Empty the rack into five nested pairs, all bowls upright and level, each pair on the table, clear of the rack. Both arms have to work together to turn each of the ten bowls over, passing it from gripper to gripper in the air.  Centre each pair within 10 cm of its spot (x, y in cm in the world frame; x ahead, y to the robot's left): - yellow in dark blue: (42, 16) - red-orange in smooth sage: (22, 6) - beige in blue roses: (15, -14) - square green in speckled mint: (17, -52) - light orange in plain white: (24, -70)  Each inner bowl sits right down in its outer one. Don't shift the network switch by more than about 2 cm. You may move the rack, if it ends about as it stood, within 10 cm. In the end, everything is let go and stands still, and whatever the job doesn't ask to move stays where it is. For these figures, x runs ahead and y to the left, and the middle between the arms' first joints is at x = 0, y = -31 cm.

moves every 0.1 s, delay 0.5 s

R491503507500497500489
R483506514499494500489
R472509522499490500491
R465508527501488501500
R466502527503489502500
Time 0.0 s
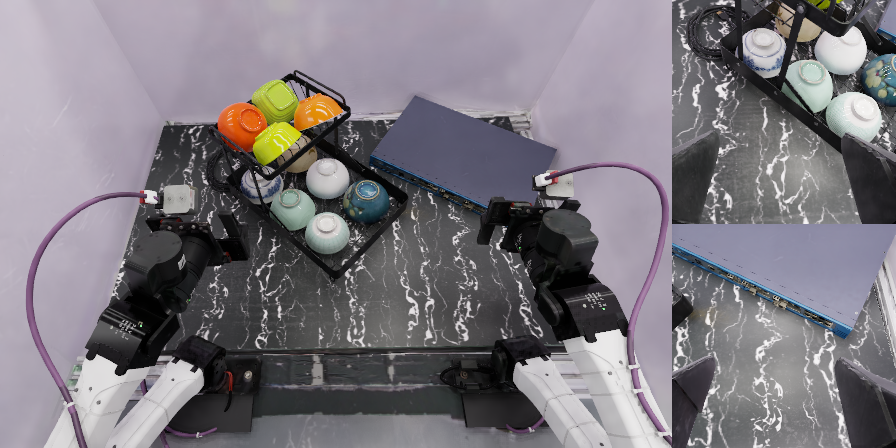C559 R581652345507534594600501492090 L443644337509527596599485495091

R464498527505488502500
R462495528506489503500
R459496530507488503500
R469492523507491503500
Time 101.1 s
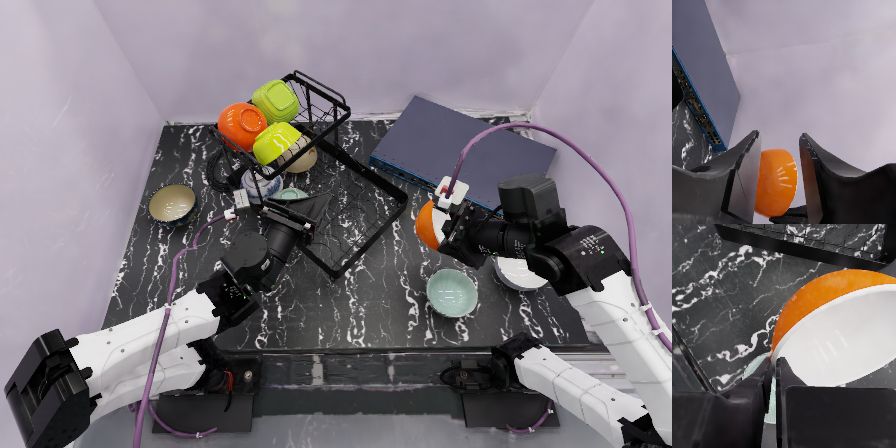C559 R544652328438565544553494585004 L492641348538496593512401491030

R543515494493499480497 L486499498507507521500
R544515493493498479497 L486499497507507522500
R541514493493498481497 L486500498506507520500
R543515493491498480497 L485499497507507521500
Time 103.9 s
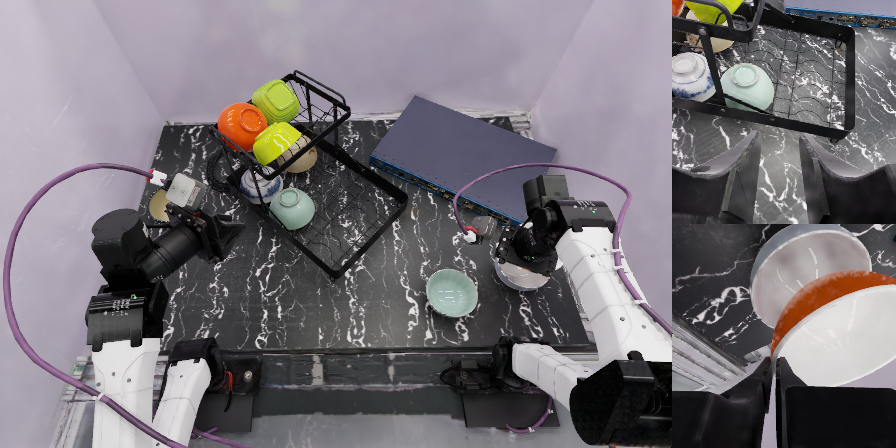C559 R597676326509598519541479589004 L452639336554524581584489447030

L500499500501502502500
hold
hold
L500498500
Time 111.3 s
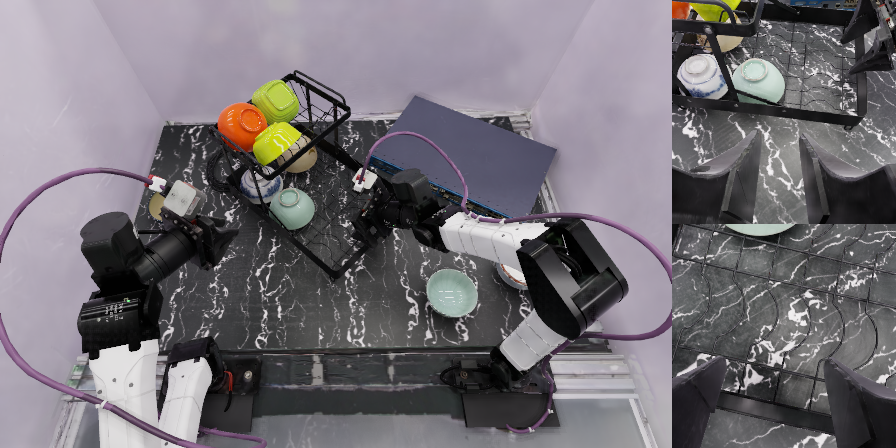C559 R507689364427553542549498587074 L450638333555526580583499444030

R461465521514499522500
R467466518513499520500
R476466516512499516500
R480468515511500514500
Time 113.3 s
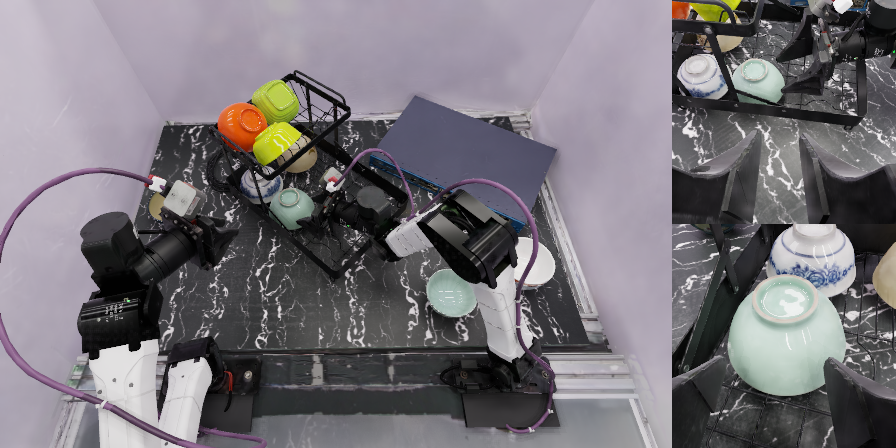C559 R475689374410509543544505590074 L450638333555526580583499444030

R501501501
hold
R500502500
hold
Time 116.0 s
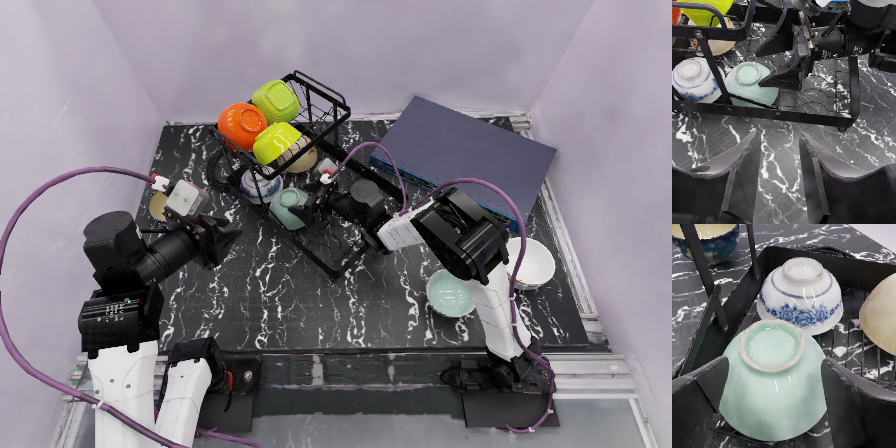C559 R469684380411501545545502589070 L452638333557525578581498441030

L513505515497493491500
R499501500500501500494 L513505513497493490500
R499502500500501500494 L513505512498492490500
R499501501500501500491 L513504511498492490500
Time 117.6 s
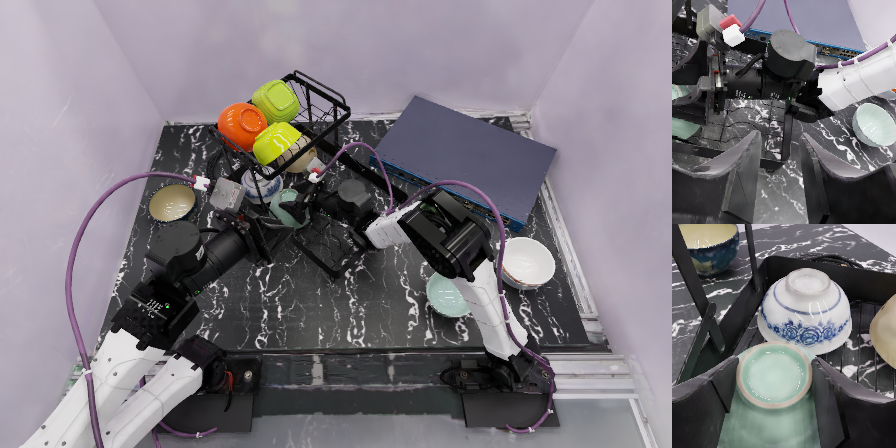C559 R463686382410499544544502590054 L475640334563514576576468443030

R531455496490503509490 L508501502500491488500
R536446495489504512490 L507500501500492489500
R538438492488505516490 L507499501500492489500
R531436491491504516490 L504499503500492490500
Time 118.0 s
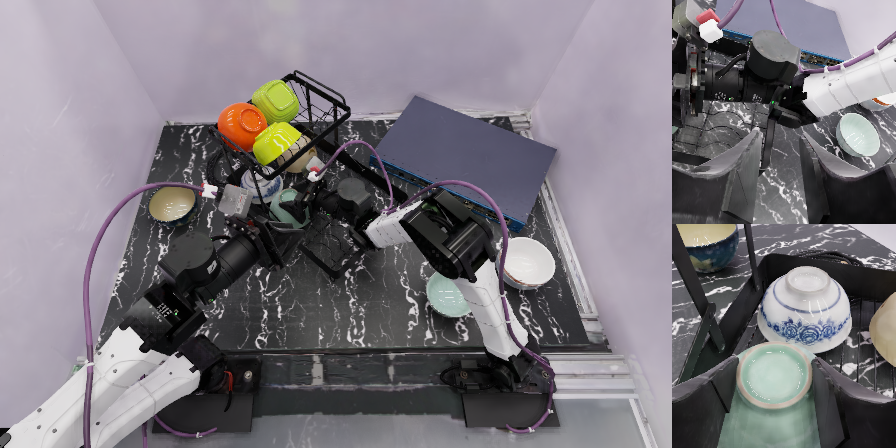C559 R464686382411502545545503589054 L480640332563510577574461445030

R528431486491504519490 L505501502499492490500
R527429481490504521490 L506503501499492490500
R522440482492503518490 L505504501499493492500
R522440479490504519490 L505504500499493492500
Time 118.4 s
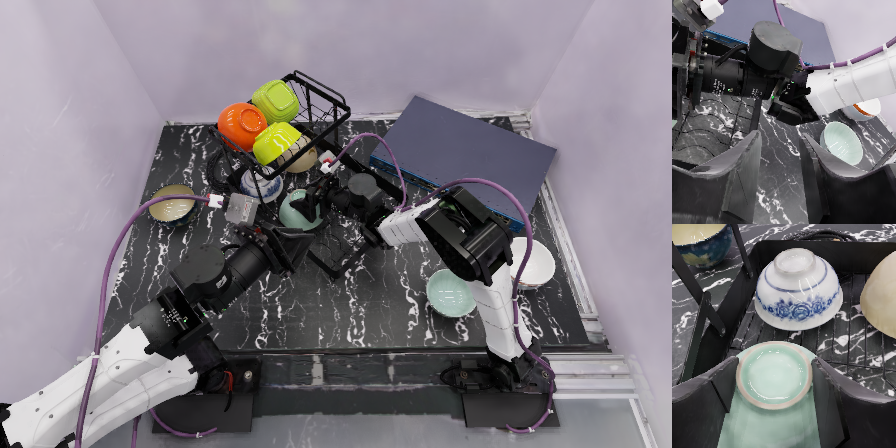C559 R472684381413508548549517586054 L484641330562505578571455446030

R523440476489505520490 L505503500499492491500
R527442469485506522490 L507504497498493490500
R527439465484506524490 L509505495498493490500
R524440464484506525490 L507505495497492489500
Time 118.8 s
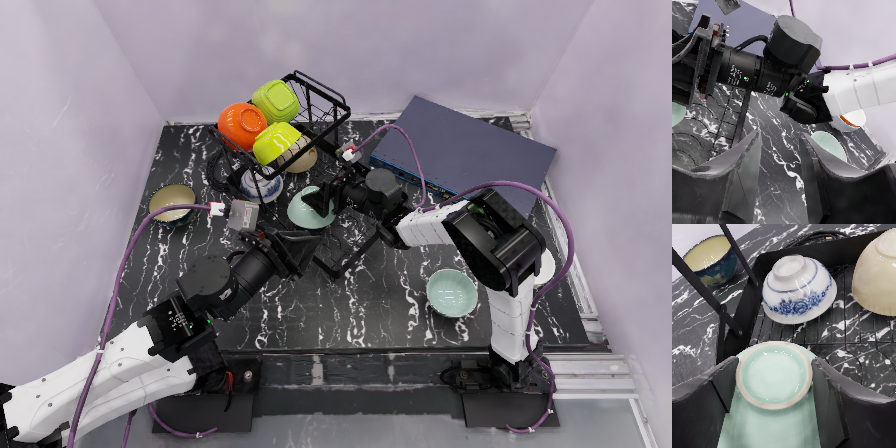C559 R481675377415508553552534578054 L487640328561500579568449448030

R522445463483506525490 L506503494498492488500
R522453462482506525490 L504503493497492488500
R521458461482505525490 L503503494497491488500
R515465470488503520490 L499503498498492491500
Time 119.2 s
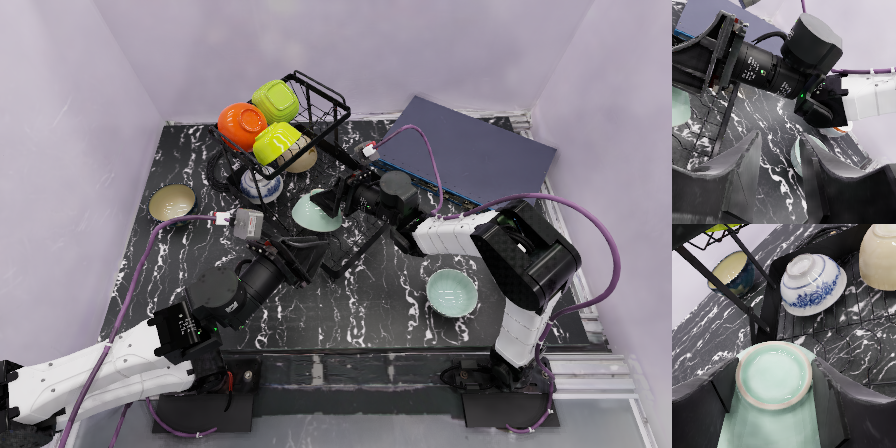C559 R487668371418508557552552567054 L491640325560497580566444449030

R514467474490503519490 L498504499498492492500
R513468477491503518490 L497505500498493493500
R514471475491503518490 L498505498498494494500
R512470477494502516490 L499508498498495496500
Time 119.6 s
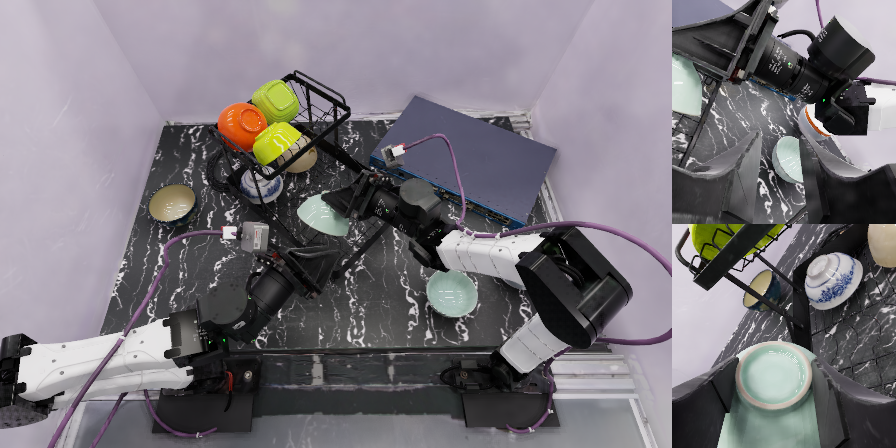C559 R494658362423506564547572551054 L495640321558493581561438451030

R511469480496501515490 L498508500498495497500
R510473483497501514490 L497509501498495498500
R509476484498501513490 L497509500498496498500
R508476484498500513490 L498511499498497499500
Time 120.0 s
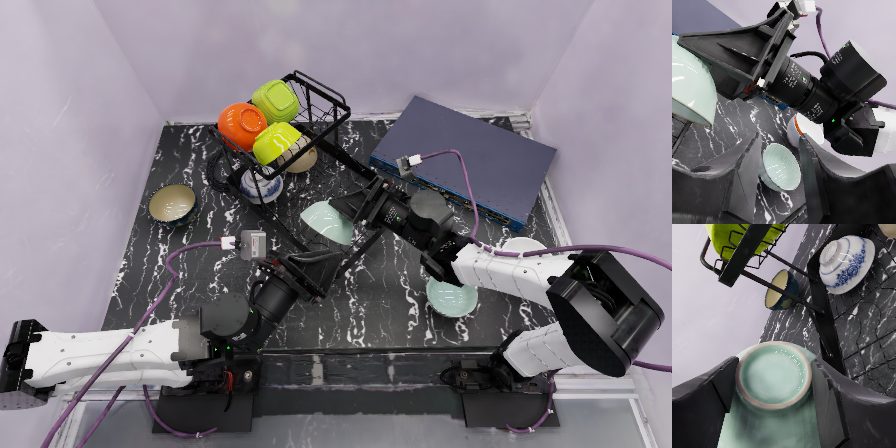C559 R498655356426507567541584537054 L496639319554490583558433454030

R507475484499500512490 L498511499499497499500
R508474484499500513490 L499512499499497500500
R508474484500500512490 L499512500499497500500
R506475487502499511490 L498512501499497501500
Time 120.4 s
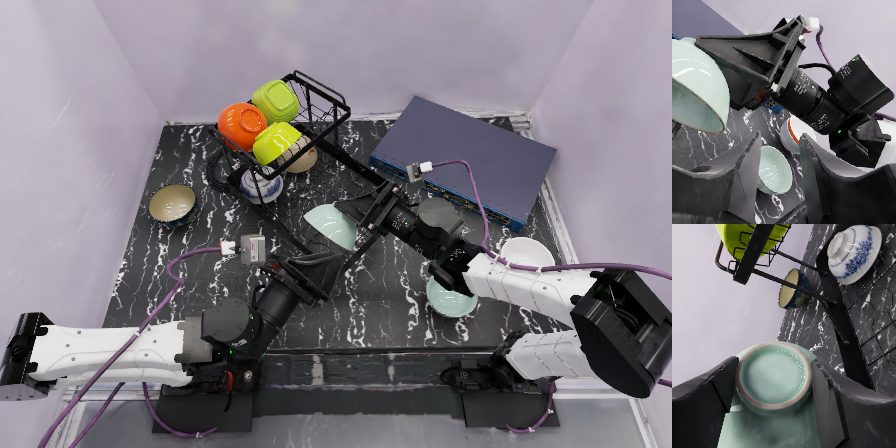C559 R500653352428507569535589528054 L497638318553488584556430456030

R504477490503499509490 L497511502499497501500
R503478491504499508490 L497512502499497501500
R503478492504499508490 L498512501499498502500
R503478491504499508490 L498511501
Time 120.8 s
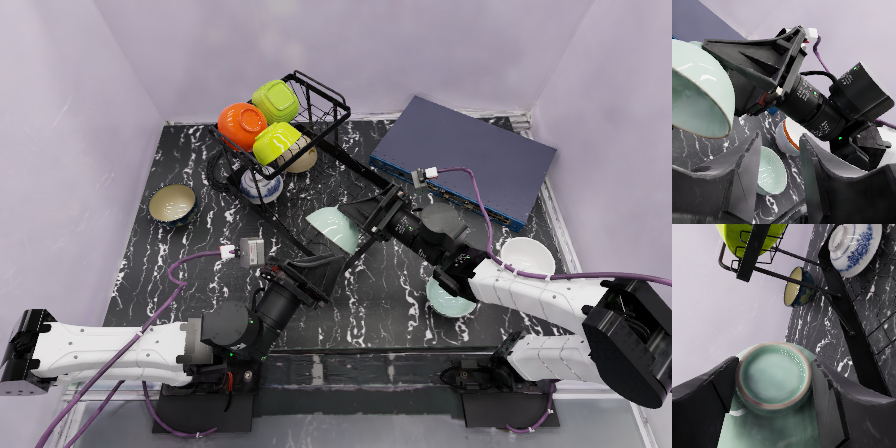C559 R502652349429508570532592522054 L497638317552488585554428456030

R502478493505498508490 L499506501
R501481495505499506490 L499503500
R500487498504499505490
R499493498502499503490
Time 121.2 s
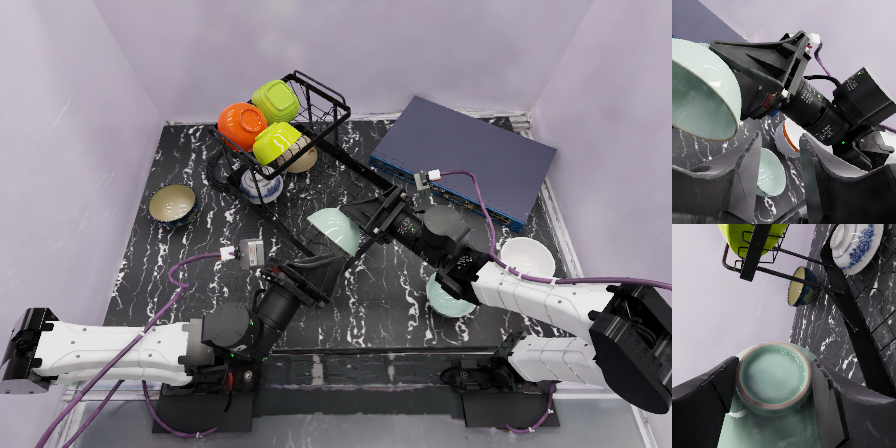C559 R502652348429508570530593520054 L497639317551488585554428457030

R499497499
hold
hold
hold
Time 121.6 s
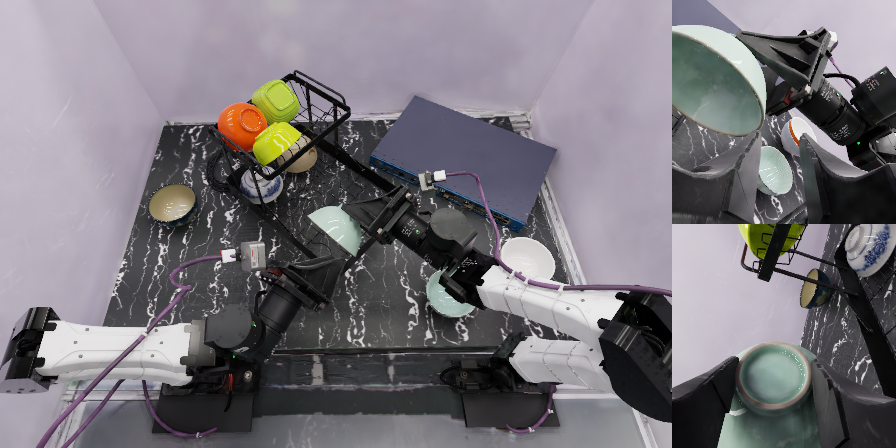C559 R503648347429502570525594523054 L496641318550489586556428458030

R500502500
R500502500
R500502500
R500502500
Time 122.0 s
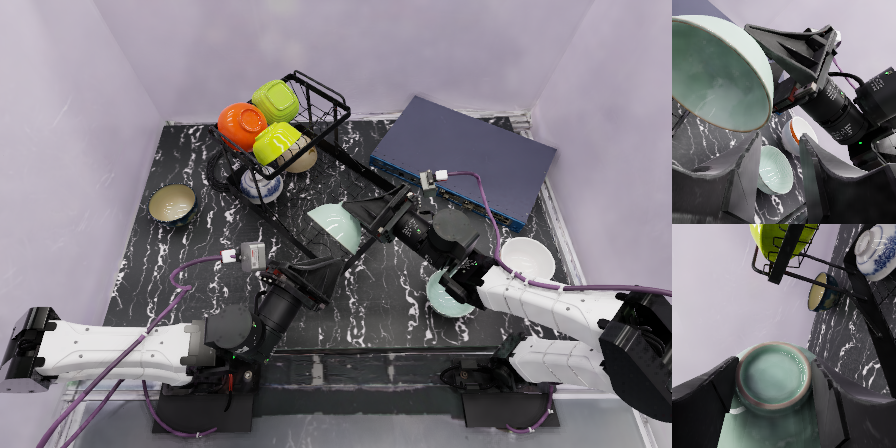C559 R503646347429499570523594524054 L496641318550489586556429458030

R500502500
R500502500
R500502500
R500502500
R500502500
R500502500
R500502500
R500502500
L502502508
R500502500 L504503516500501500500
L509502522500502500500
L512501524501504500500
L516497518501505499500
L516489513501505497500
L513483508501504495494
L508477507502502493494
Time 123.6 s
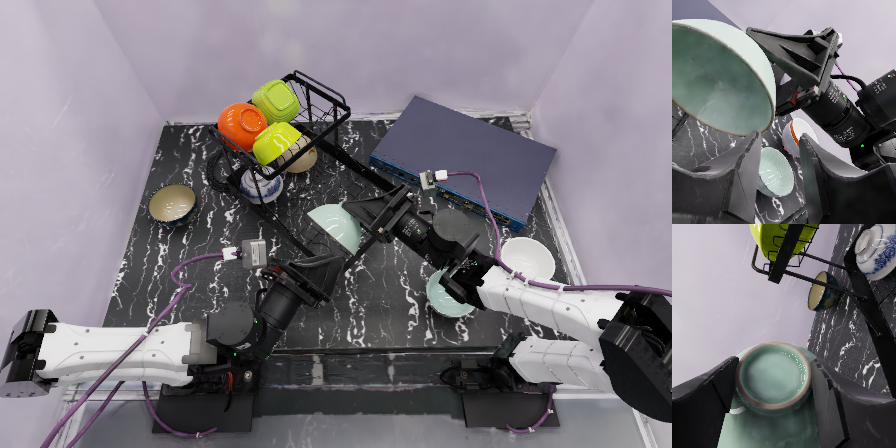C559 R503646347428500570523594524054 L496641320549489586556429459030

R500498500 L504476506502501493495
R500498500 L501478505502500493500
R500498500 L500478505502500493500
R500498500 L500478504502499493500
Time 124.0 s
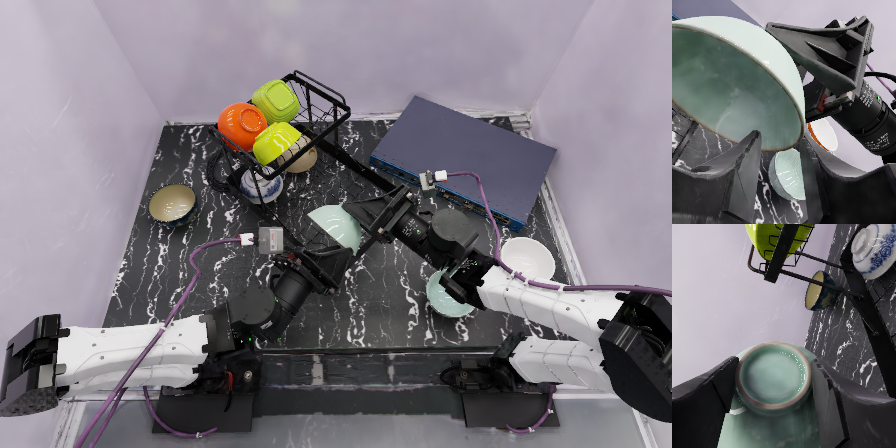C559 R503647347429501570524594523054 L500648326552495585560432459029

R500498500 L500478504502499494484
L500479504502499494484
L499484503502499495489
L498493502501499497500
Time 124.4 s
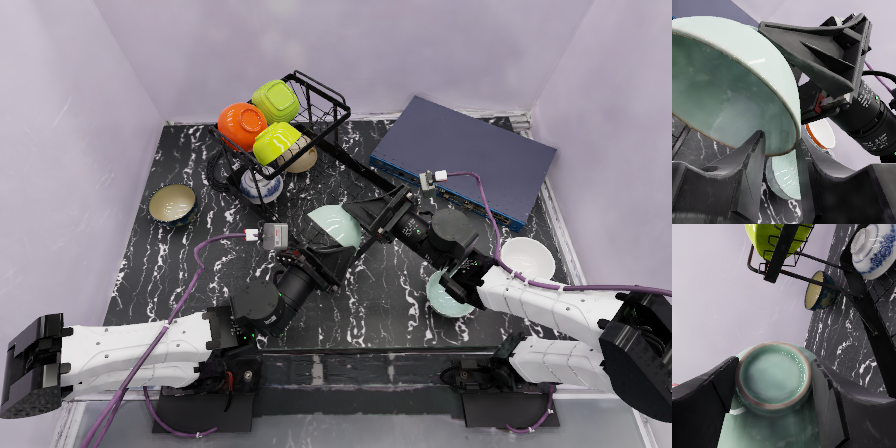C559 R503647347429501570524594523054 L502648327554495584559431458024

L498494502
L498495502
L498495502501499498493
L498496501501499498493
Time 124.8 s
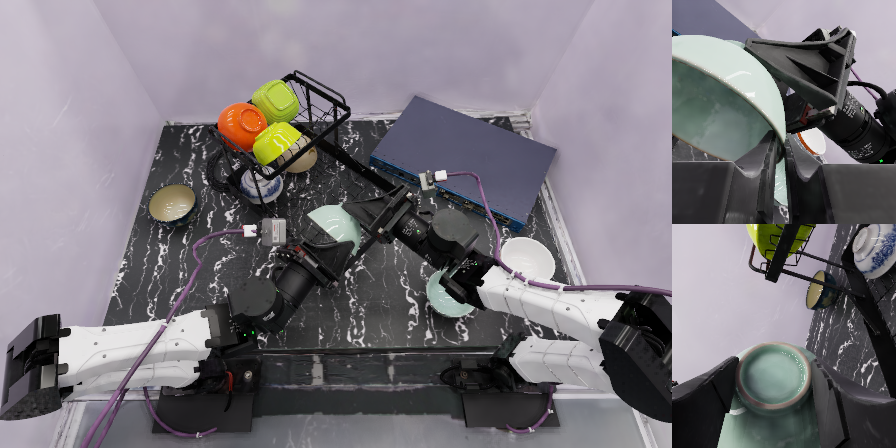C559 R503647347429500570523594524054 L502644327554492584557430457007

L499496501501499498493
L499496501
L499496500
L499496500
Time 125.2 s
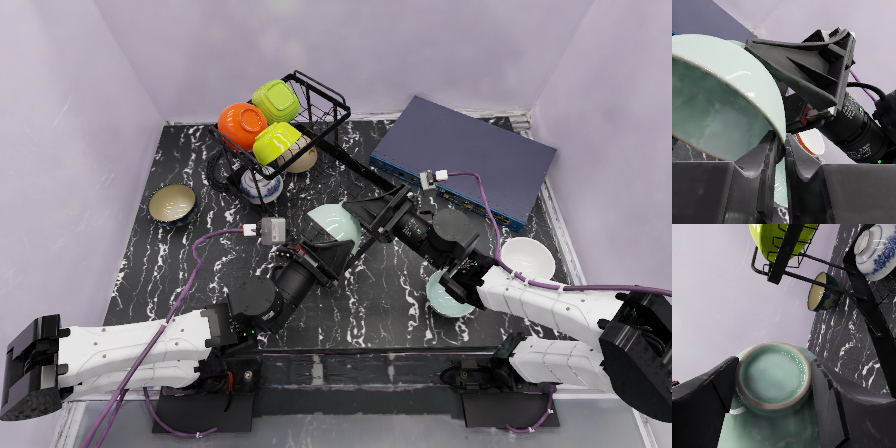C559 R503646347429500570523594524054 L502643328554491584556430457007

L499496500
L499497500
R499502499 L499497500
R499502499 L499497500
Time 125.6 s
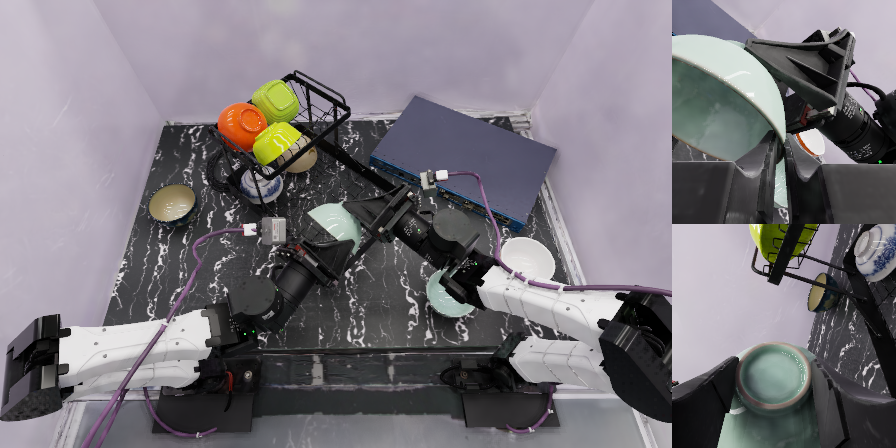C559 R503646347429499570523594524054 L502643328554491584556430456007

R499502499 L499497500
R499502499500499499516 L499497500
R499502499500499499516 L499497500
R499502499500499499514
R501503501 L502507497499502504495
R501506502498502498500 L503510497499503506495
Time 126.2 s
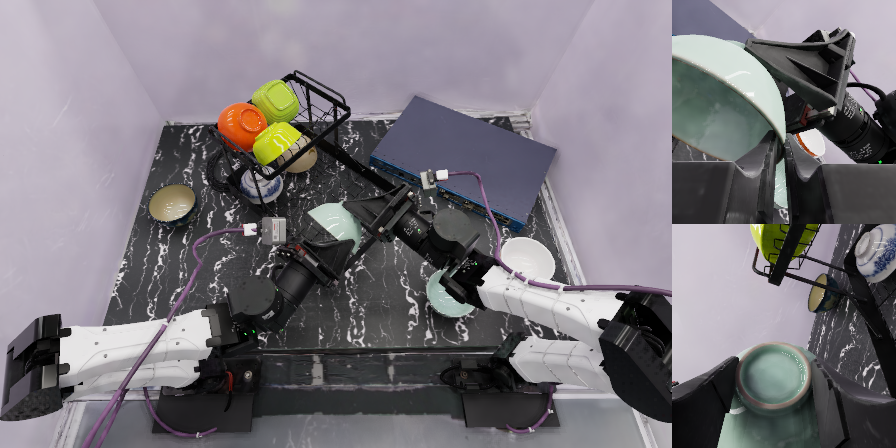C559 R503646347429499570523594524054 L502643328554491584557430456007

R501506502498502498500 L504511497499503506495
R501506502498502498500 L504510497499503506495
R502506503498502498500 L504509497499503506495
R501505502 L503507497500502504495
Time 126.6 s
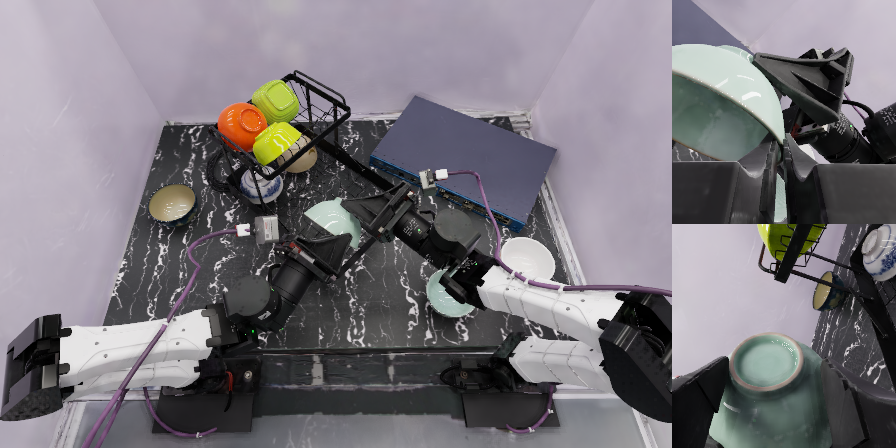C559 R503645346428497569521594526069 L501640329550487586553426458005

R503502504499501499514 L500504496500502503495
R505499505500501499514 L496502494
R509496507502501496511 L490510497497500506495
R512494507505501493500 L485519501493500511495
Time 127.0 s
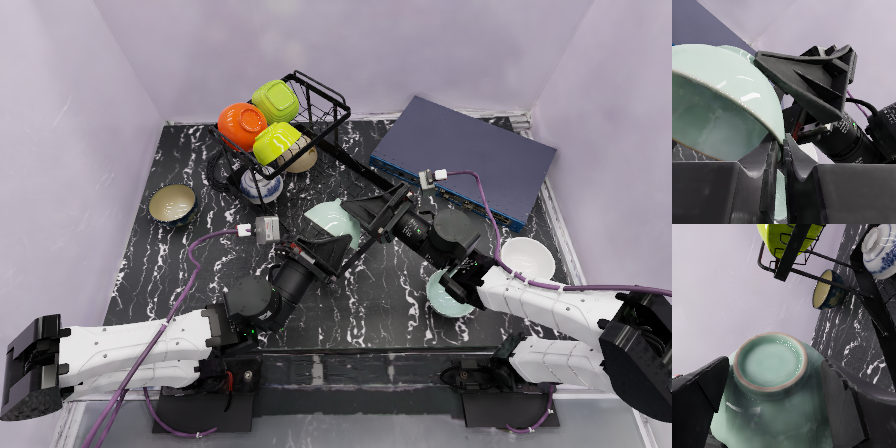C559 R502645346427498569522594525069 L501641329551488585554427458005

R518491508508501489486 L481531505488500518495
R520487507510500487486 L479537507485500522495
R521485506511499485460 L476536508483499523495
R521486504512498484461 L476533505482500523495
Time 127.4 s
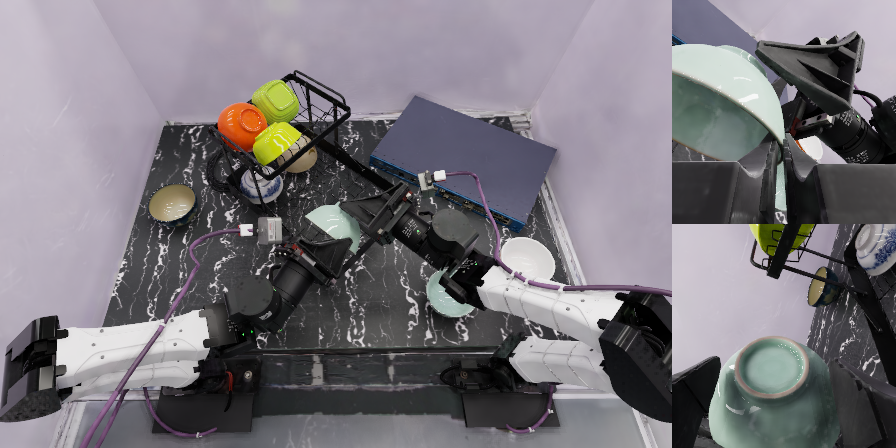C559 R503647346427501569523594524082 L501642328552490585555428458005

R522489502512498483469 L473533504481500523495
R523492500511497483492 L471532503481500523495
R523493499511498483500 L469531501481500523495
R524491499511498483500 L469530500481500523495
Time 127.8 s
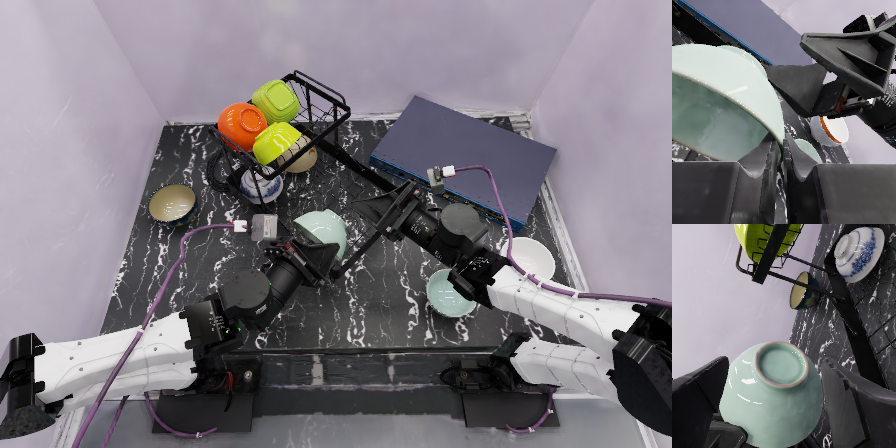C559 R508647348429505570533591527066 L495649329553506585566434464005

R524491497511497482500 L468529499481501524495
R525491497511497482500 L466529500482501525495
R525492496511498482500 L464527499483502525495
R525494495511497482500 L463525498483502525495
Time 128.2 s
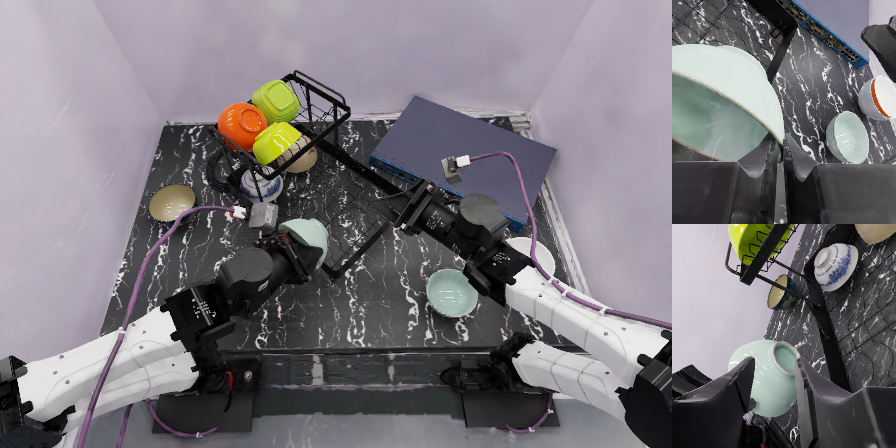C559 R516645349430509571545582535031 L486658330548532581579444475005

R525494494510497482500 L462523498483503525495
R526493495510498482500 L461522499483503525495
R526493493510498482500 L459521499483503525495
R526493492511498482500 L458521498482503525495
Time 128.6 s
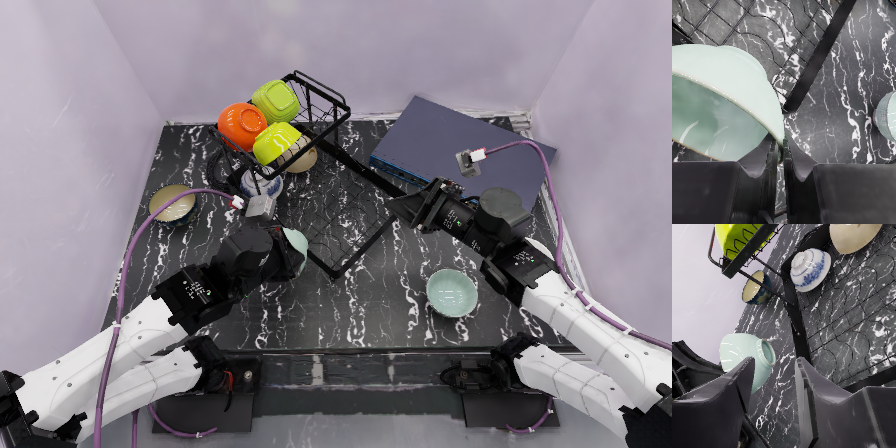C559 R523644348431513571556572541031 L478665331540554574588455485005

R526494492510498482500 L456520497482503524495
R526493492510497482500 L454520497481504524495
R526493492510497482500 L452519497481504525495
R525493491510497482500 L452519497480505525495
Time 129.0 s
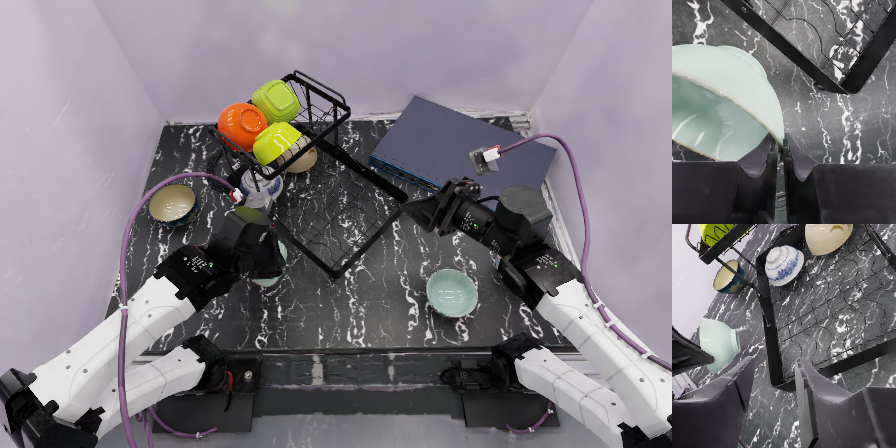C559 R532643347434518572567557547031 L466673331525576560596474492005

R524494490510497482500 L452518496480505525495
R523493489510497483500 L450518496480504525495
R516494492507497487500 L459511495485503521495
R514494493507497488500 L461509495486503520495
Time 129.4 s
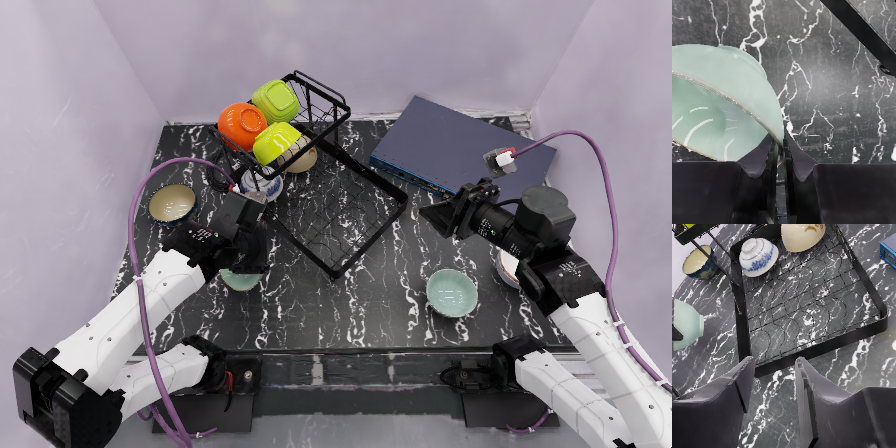C559 R541642345437522574575541552031 L455679331509589545600492495005

R512493493506497489500 L463507495487503519495
R513492494506498490500 L463507495487503519495
R511492496505499492500 L466506494488502518495
R508491496505498493500 L469504493489502516495
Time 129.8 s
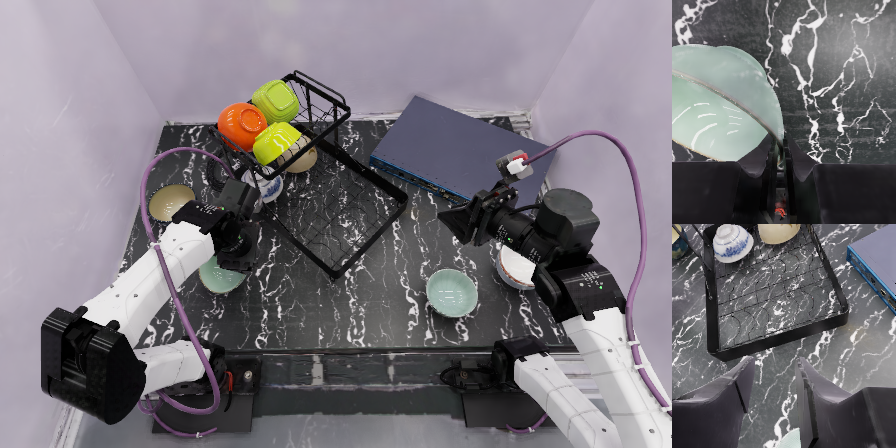C559 R549642342440525576580525554031 L444686331495596528599507493005

R506491496505498494500 L472502493490502515495
R506490497505498495500 L473502493490501514495
R506490497505498495500 L474502492490501514495
R505490498504499496500 L475501492490501514495
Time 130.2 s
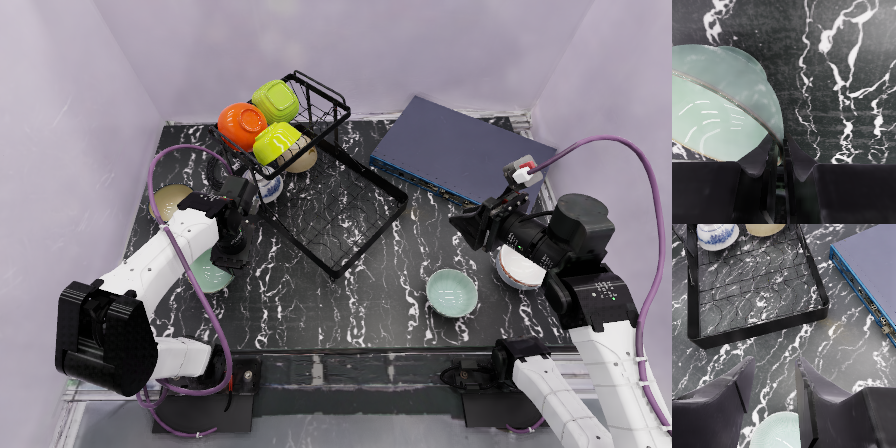C559 R553641340443527577582514556031 L438689332486597519598517489005

R505490498504499496500 L475500492490501514495
R504489498504499496500 L475500492491501513495
R503489499504499497500 L478498492492501512495
R502489499503499498500 L480497491493501511495
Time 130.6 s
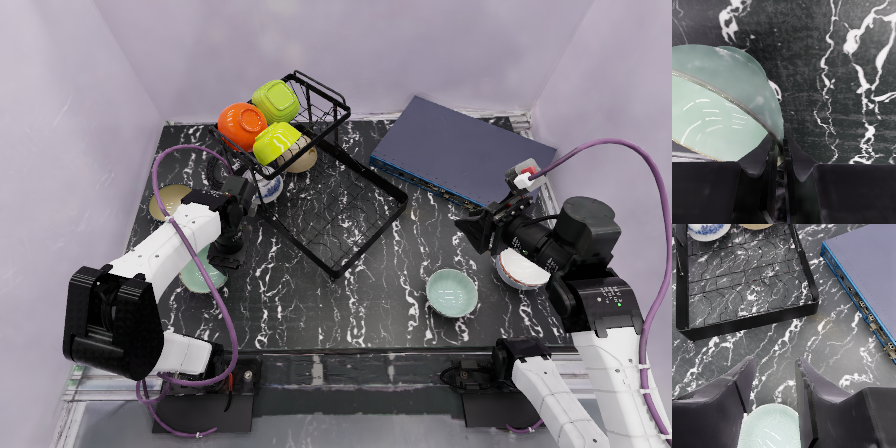C559 R555642338444528578582508557031 L434691332480597514597522487005

R501490500503499499500 L483496491493501510495
R501490500 L483496491494501510495
R501490501 L484496491494501510495
R501490501 L484496491494501510495
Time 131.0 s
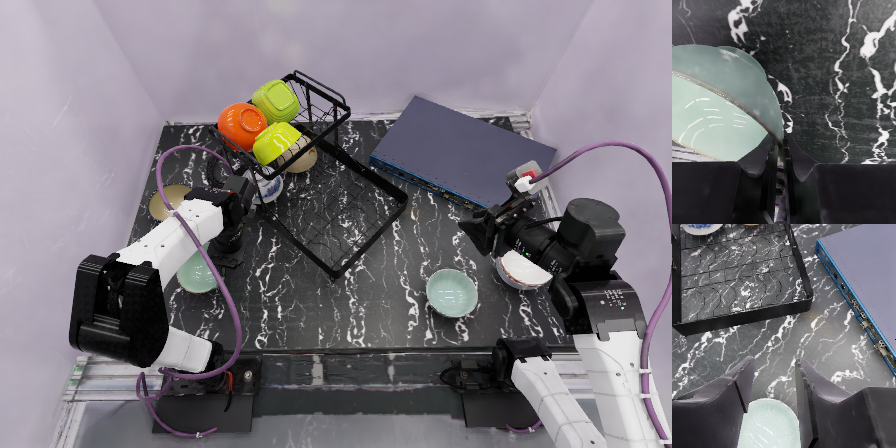C559 R556642338445529578582504557031 L432693332477597510596525486005

R500491501 L485496492494501509495
R499494501 L488496493495500507495
R499498501 L492497494497500504495
L495498496
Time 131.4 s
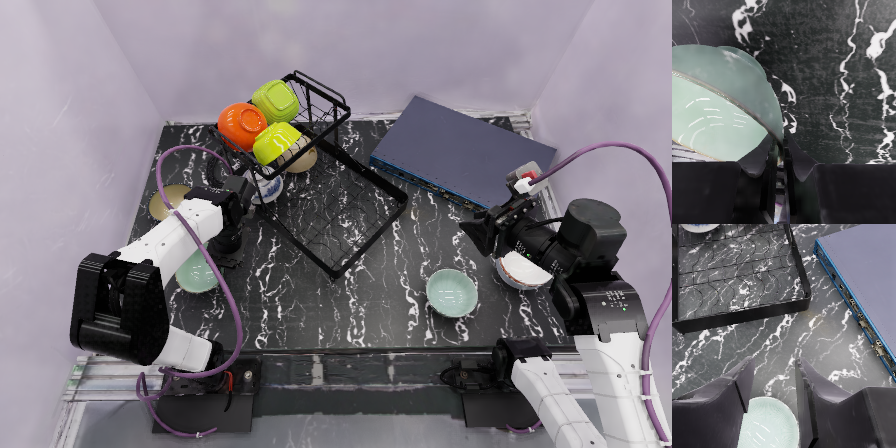C559 R557641337445529578582502557031 L431693332475596509595526486005

L499499498
hold
hold
hold
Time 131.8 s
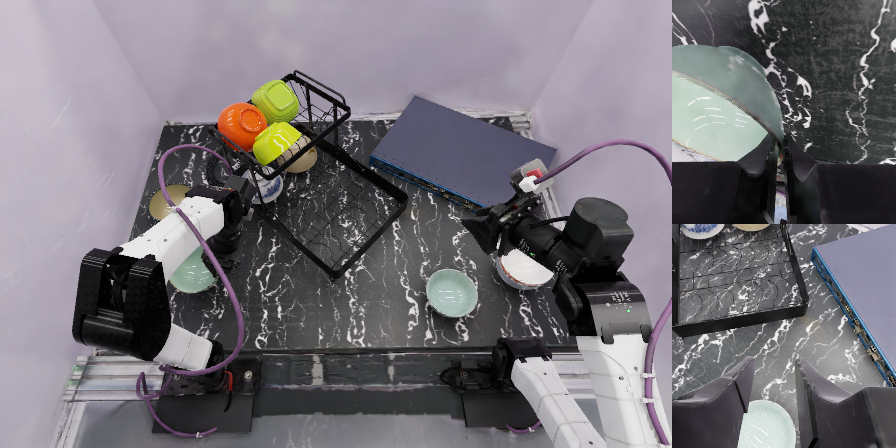C559 R557639337444527579582501558031 L428692331469595506593532484005

hold
L500507498496500499495
L499513495490500499495
L500517495491500499495
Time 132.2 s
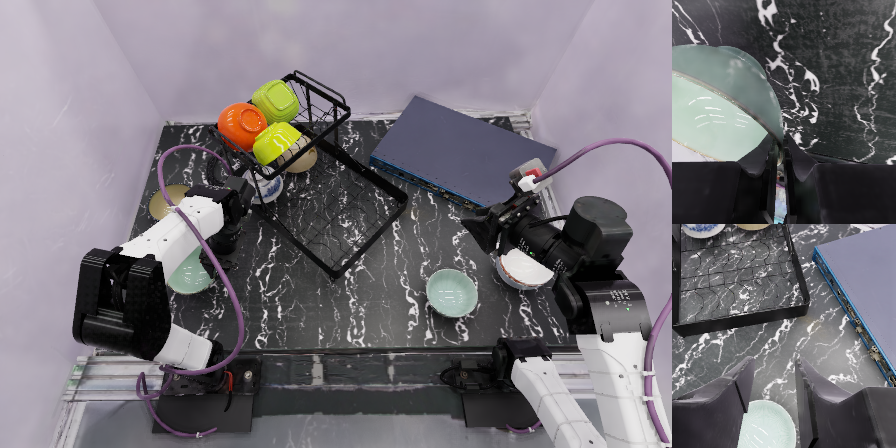C559 R557639338444527578582501558031 L427692330467594504593533483005

L501518495492500499495
L503513497497500498495
L503512498
L503511497
L503511495497500498495
L502510494497500498514
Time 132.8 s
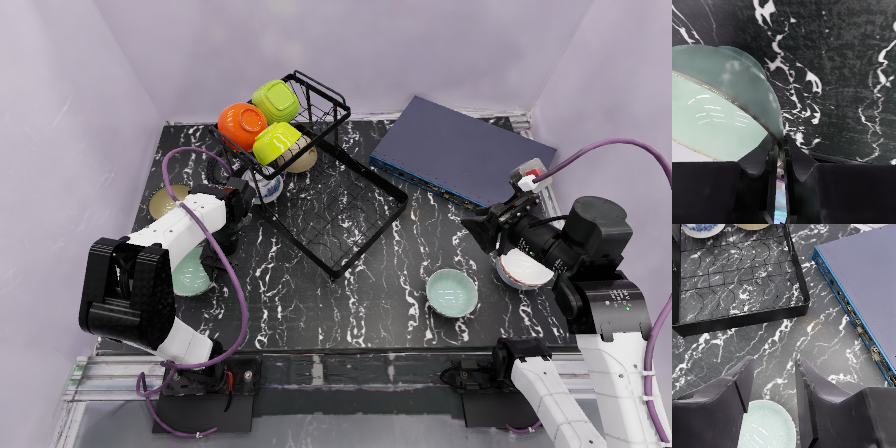C559 R557639338444527578582501558031 L426695330466594498593533481005

L502509493497500498509
L502509493497500498507
L502509493497500498500
L502508494497500498500
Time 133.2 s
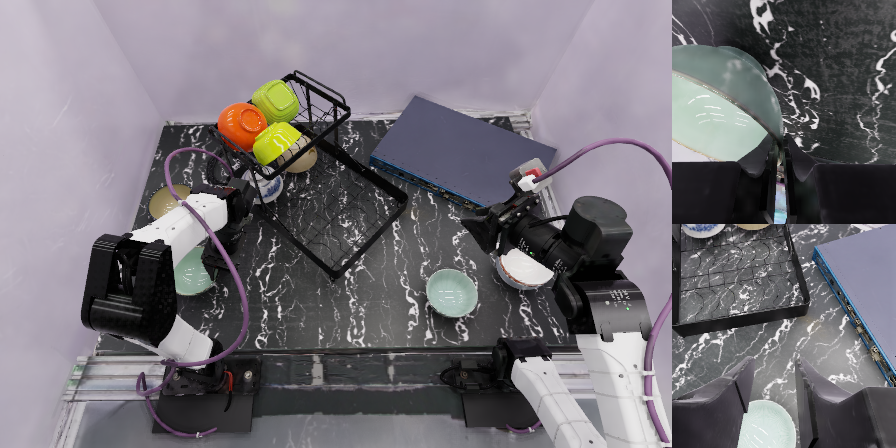C559 R557639338444527578582501558031 L426695331466594499593533481005

L503506497
L504504499
L503503500500499498508
L502501500500499499508
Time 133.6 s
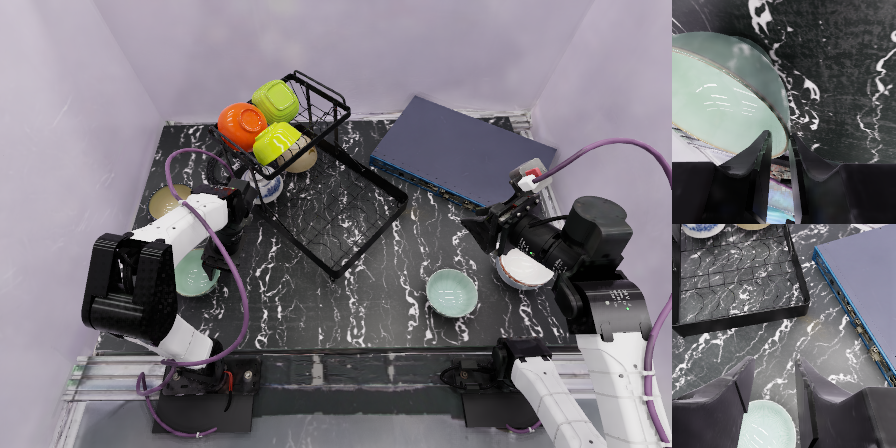C559 R557639338444527578582501558031 L426696330466594498593533481014

L501501500500500500507
hold
hold
hold
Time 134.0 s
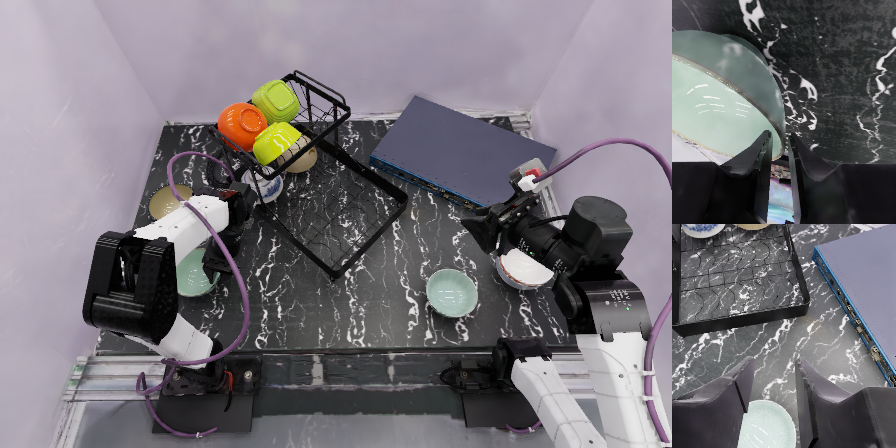C559 R557639338444527578582501558031 L426697329467594496593532480013

L501497500
L502494500
L504487500
L506481500
L506469503505497497500
L506460507510494495500
L506448511516490492540
L507439514520488491540
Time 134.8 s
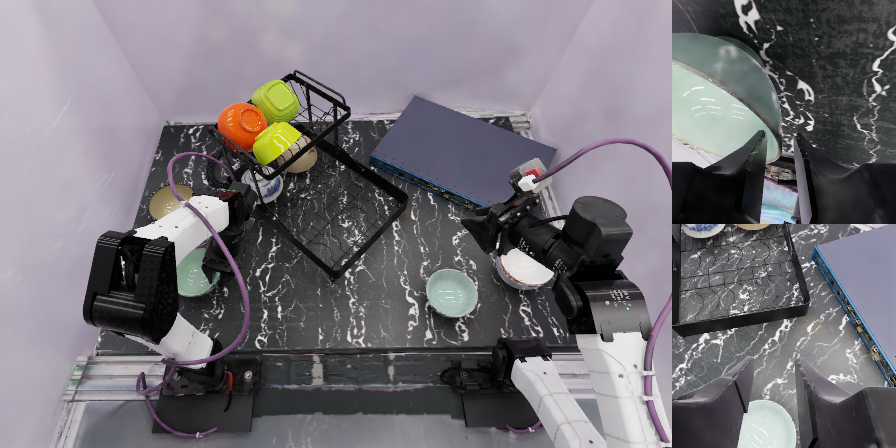C559 R557639338444527578582501558031 L426698329468595496593531480021

L508435518521486490540
L510436519520486490517
L512437520520485489512
L513438521520485489500
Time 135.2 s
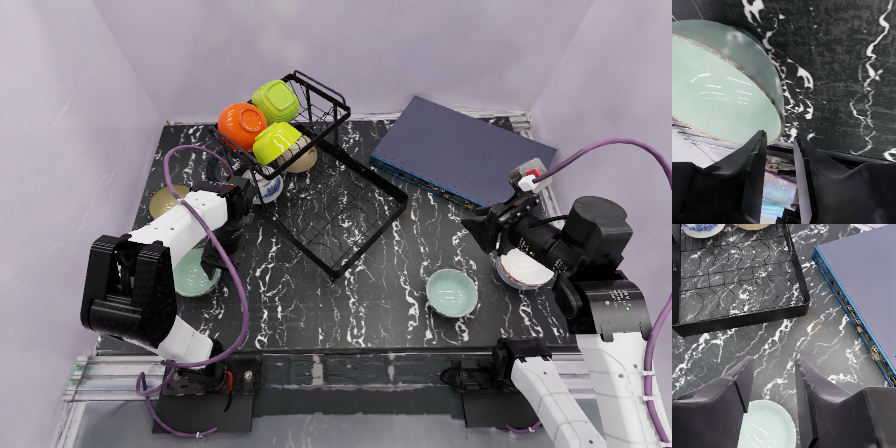C559 R557639338444527578582501558031 L428692330470595498594530482027

L514437523521484489500
L515436525521484489500
L516437527521483489500
L517440529521484489500
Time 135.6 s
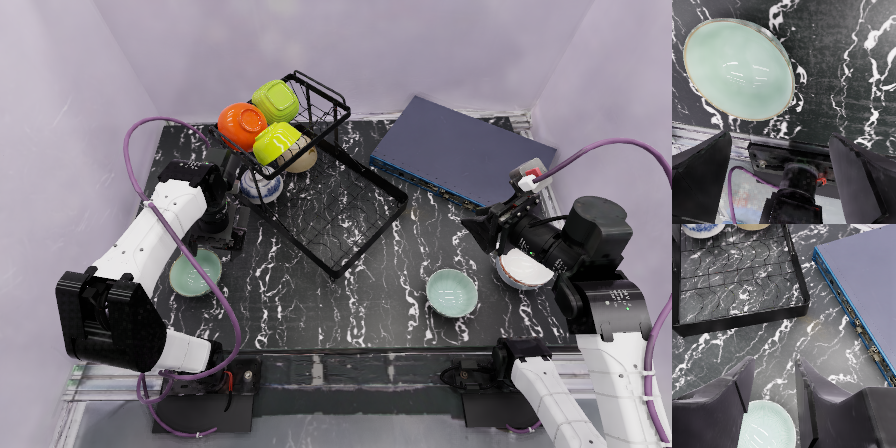C559 R557639338444527578582501558031 L430674337477596516597523498074

L520446533519484489500
L521449535519484489500
L525451540520483489500
L525453543520482490500
